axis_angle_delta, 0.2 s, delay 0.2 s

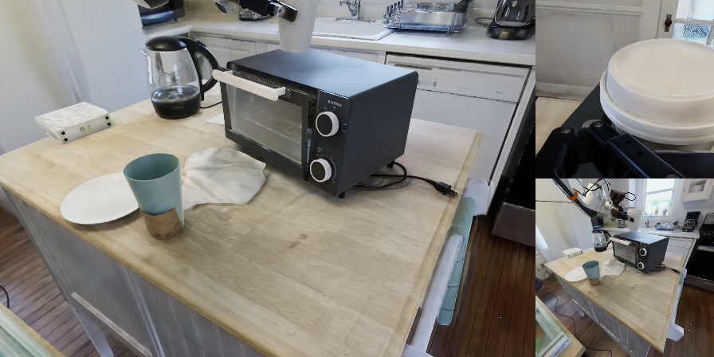R 661 -232 313, 8 -94 -34, -100 -9 0, 79. Camera 20 -559 406, 70 47 -54, 53 -85 -4

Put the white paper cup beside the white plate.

position: -0.5 0.2 0.1; rotation: -0.12 0.65 -0.75 0.3; gripper: 7.8
